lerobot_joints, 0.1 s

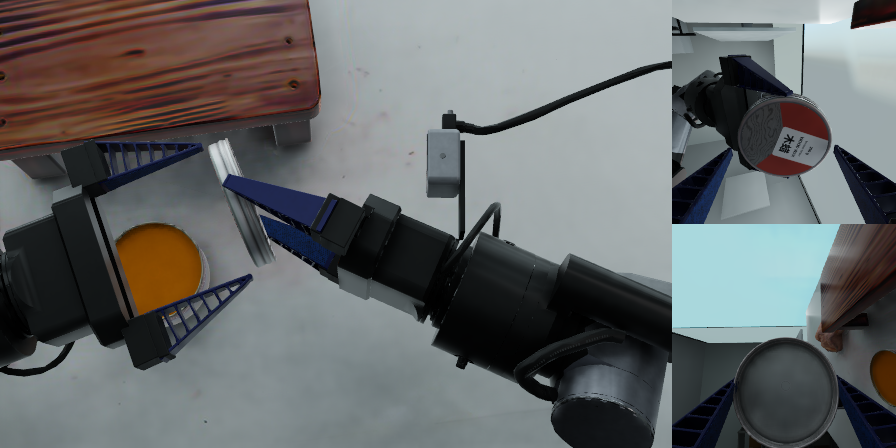R joints -26 -45 61 -110 -63 -14 -29, 351 72 215, 57 82 -2, 0 -2 -100, 97. L joints -7 24 6 -85 117 81 6, 342 96 218, 25 -97 0, 97 25 0, 103. Camera 171 29 857, 23 -3 -97, -13 -99 0
{"right_j1.pos": -26.0, "right_j2.pos": -44.6, "right_j3.pos": 61.2, "right_j4.pos": -109.6, "right_j5.pos": -62.7, "right_j6.pos": -13.8, "right_j7.pos": -29.0, "right_grip.pos": 94, "left_j1.pos": -7.1, "left_j2.pos": 23.8, "left_j3.pos": 6.2, "left_j4.pos": -84.5, "left_j5.pos": 117.5, "left_j6.pos": 81.1, "left_j7.pos": 6.3, "left_grip.pos": 99}

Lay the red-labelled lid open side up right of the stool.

{"right_j1.pos": -26.7, "right_j2.pos": -51.2, "right_j3.pos": 60.9, "right_j4.pos": -112.3, "right_j5.pos": -62.1, "right_j6.pos": -13.3, "right_j7.pos": -27.9, "right_grip.pos": 55, "left_j1.pos": -6.0, "left_j2.pos": 26.2, "left_j3.pos": 8.7, "left_j4.pos": -83.8, "left_j5.pos": 119.3, "left_j6.pos": 83.4, "left_j7.pos": 6.3, "left_grip.pos": 100}
